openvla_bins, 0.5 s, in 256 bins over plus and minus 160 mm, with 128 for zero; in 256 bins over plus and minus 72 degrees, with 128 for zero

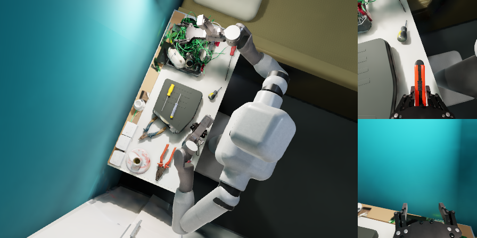R -2 -407 1203, -95 -14 29, 17 -98 9, 70. L 119 37 1324, 36 -38 85, 79 61 -7, 23. Camera 1397, 0 -12 -99

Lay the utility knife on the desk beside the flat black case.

128 128 128 128 128 128 253 129 134 172 128 128 129 0
